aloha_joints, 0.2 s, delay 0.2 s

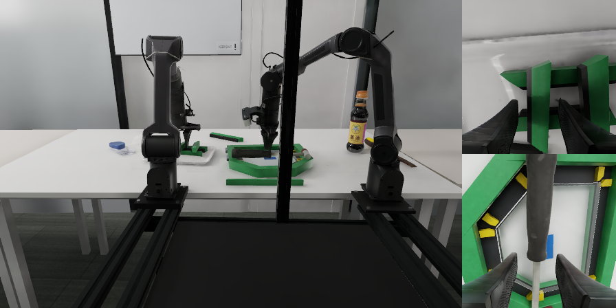R joints 59 104 -70 -13 53 -26, 231 -4 93, 24 2 -97, 97 1 24, 40. L joints 5 110 -68 -5 46 16, 372 319 47, 11 -2 -99, -19 -98 0, 41. Camera -757 90 386, 95 3 -32, 3 -100 -1
[0.088, 1.916, -1.181, -0.088, 0.806, 0.287, 0.41, 1.031, 1.812, -1.221, -0.227, 0.925, -0.453, 0.40]

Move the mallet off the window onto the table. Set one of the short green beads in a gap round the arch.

[0.088, 1.916, -1.181, -0.088, 0.806, 0.287, 0.41, 1.013, 1.899, -1.165, -0.258, 0.784, -0.434, 0.40]
